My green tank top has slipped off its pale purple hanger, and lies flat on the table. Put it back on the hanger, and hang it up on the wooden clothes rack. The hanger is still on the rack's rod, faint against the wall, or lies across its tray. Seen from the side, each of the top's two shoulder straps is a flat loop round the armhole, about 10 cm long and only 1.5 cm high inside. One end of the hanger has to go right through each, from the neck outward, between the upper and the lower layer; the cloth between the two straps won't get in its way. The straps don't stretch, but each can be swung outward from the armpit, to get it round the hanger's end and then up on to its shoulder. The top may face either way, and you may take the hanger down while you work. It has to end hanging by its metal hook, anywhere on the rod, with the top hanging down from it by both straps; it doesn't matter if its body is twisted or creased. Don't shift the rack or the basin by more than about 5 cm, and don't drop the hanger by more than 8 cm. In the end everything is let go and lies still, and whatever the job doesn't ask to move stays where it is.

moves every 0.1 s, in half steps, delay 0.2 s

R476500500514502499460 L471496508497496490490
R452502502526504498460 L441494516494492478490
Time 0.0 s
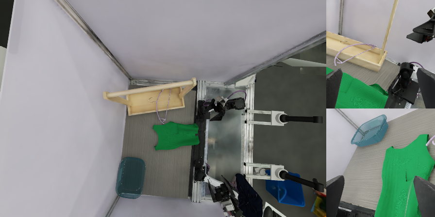C587 R584727251404497471475562575089 L589710143453468582588475540090

R446500500530504498466 L433492517492490477493
R430498501538504499493 L415490520492486471500
R424492506542504503500 L417486516492482473500
R436488507539504507500 L436480509495484480500
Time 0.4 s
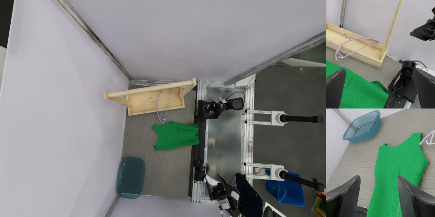C587 R579729251404503471478556580047 L582711146449476583585468543081

R430490509541504507500 L432482509495484480500
R429490511541504509500 L425488510494482478500
R435490511539504509500 L430488509495484480500
R429494513541504507500 L425492512492482479500
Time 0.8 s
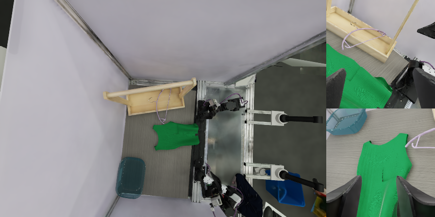C587 R570730251404511472479541589045 L570711150442489581577459550081

R429496513543504507500 L423496514492482479500
R435494515539504509500 L433492511493484483500
R431500515541502507500 L427498510493482483500
R429500517541502507500 L425500510491482483500
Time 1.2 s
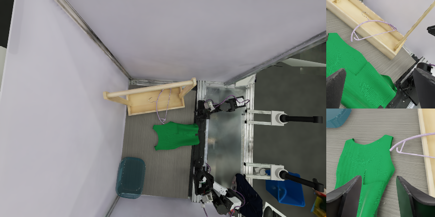C587 R561732252405517475480525595045 L558714153436503577567452557081

R435498517537500507500 L432498507493482484500
R434504505538490505500 L429502509493482484500
R434506501540486505500 L427506510491482485500
R440504505539488507500 L434502509493484486500
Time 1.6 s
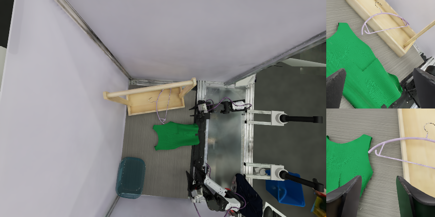C587 R551735255404523483484508598045 L547718156433517572556449565081

R437506511541490507500 L430506509491484487500
R435508513541492507500 L431512511489484487500
R441506512539492507500 L436506507491484491500
R437512515538492505500 L434512509489484489500
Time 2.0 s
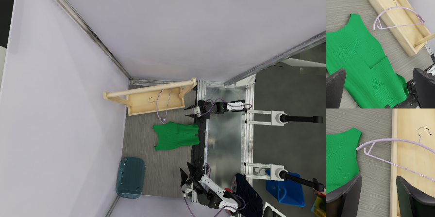C587 R543739256406529483479491597045 L536724159431531566546448572081

R437514519540492505500 L434516507489482489500
R441510518538492505500 L442510506489484491500
R441514520540492505500 L440514507489484491500
R440516523540490505500 L438520509487486491500
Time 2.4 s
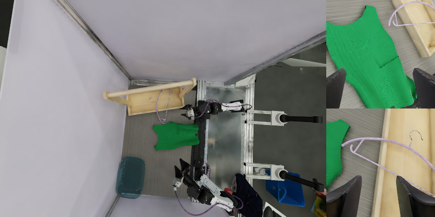C587 R533744258408536484473473593045 L524733162432547557533450580081

R446516524538492505500 L444518508489486493500
R446518526538492505500 L443526510487486491500
R446522524540490505500 L442530508487486491500
R450516522537490505500 L447522510487488493500
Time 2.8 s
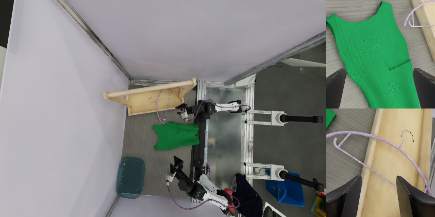C587 R526749260410542486469461586045 L516741163434557549524454585081

R448520526538490505500 L446530508487488491500
R448522528540488505500 L446534508485488491500
R452518526538488505500 L452528508485490493500
R454526528538488503500 L450536506485488493500
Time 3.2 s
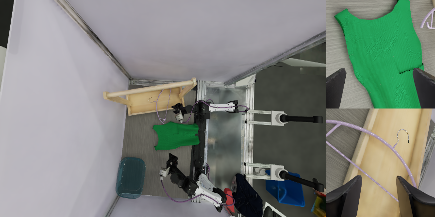C587 R519757263413548488462449577045 L509750165438567541516460590081

R452528526538486503500 L452542506483488491500
R458526525536488503500 L456536505485490493500
R458530527538486501500 L456542505483490493500
R458530527538484501500 L458546503481490491500
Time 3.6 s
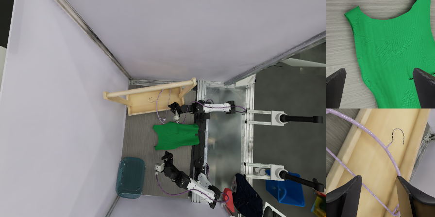C587 R513764266416553491455439565045 L502761165443576531509468594081

R460526527536486503500 L460540503483490493500
R462534527536484501500 L460546503481490493500
R464538525538482499500 L464552501481490491500
R466532525534484501500 L466546501481492493500
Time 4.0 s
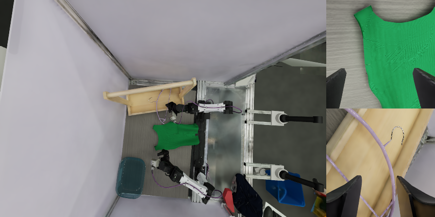C587 R508771269419558493447432551045 L497772166449583522503477597081

R468536524536482499500 L468552498479492494500
R470536524534482499500 L470550496479492494500
R472532524532482500500 L474546496482492495500
R477520518524486502500 L478524498486494499500
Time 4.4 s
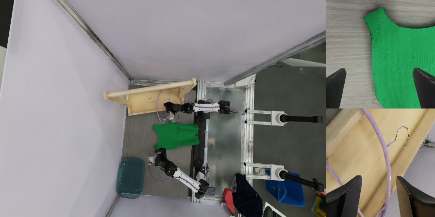C587 R505780272422562495440428535045 L493784166455589512499486599081

R481514515522488502500 L482518497488494499500
R483508513518490505500 L480508500490494501500
R485510513518490503500 L480510500490494501500
R489514513516492501500 L484514499490496501500
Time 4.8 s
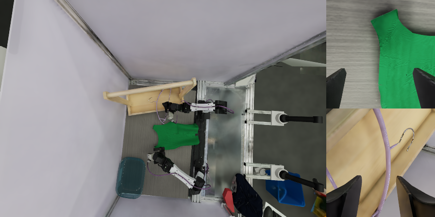C587 R502785275424565497436426522045 L491792165460591505497494600081

R491510511514494501500 L488510497490496501500
R491508511512494503500 L488504499492496503500
R491506511510496503500 L486500501492496503500
R493508511510496501500 L484500501492496503500
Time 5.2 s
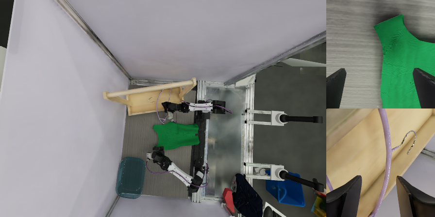C587 R501788276425566498434426515045 L490797164462593501496498600081

R493508509510496501500 L484502501492496503500
R492504507508496501500 L488498501494498502500
R494500506506498504500 L490492501496498502500
R496496506 L490486503
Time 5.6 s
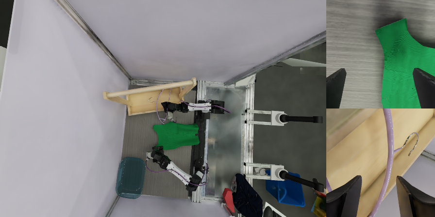C587 R500790277426567499433426510045 L489800164464593498495501600081

R496494506 L490484503496498504500
R498494506 L490484503496498504500
R498494506 L490484503
R498496504 L492486503
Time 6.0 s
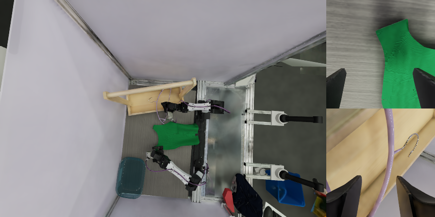C587 R500790277426567499433426509045 L489800164464593497495501600081

R498496502 L496492500
R498496500
hold
hold
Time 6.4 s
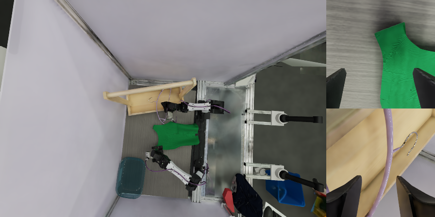C587 R500790277425566500434425508045 L488798164462592496494502600081

hold
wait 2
R474510506498498502500 L483516509
R451520510496496504500 L471530516
R443524510496494504500 L467534517502498500500
